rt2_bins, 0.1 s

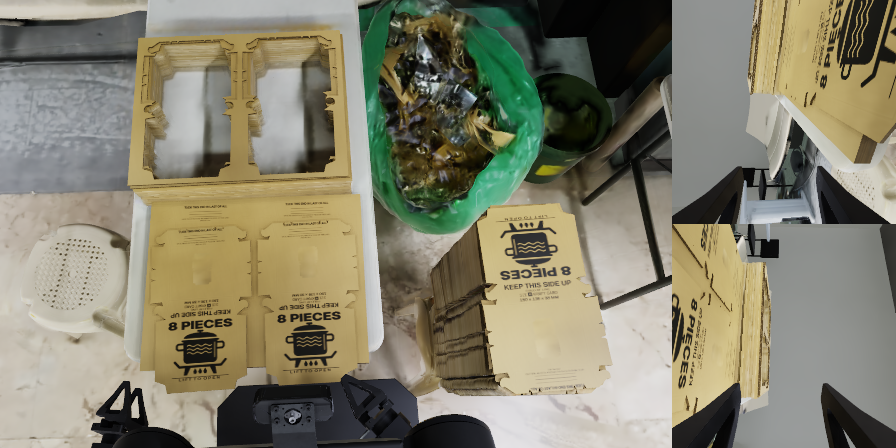R 148 -75 172, 75 66 0, 0 0 100, 52. L 154 364 111, 97 -14 -20, -23 -16 -96, 49. Camera 80 -48 1324, 32 -2 -95, -4 -100 0

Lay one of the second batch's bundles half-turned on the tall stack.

0 128 128 128 128 128 128 123 124 126 120 126 128 131 129
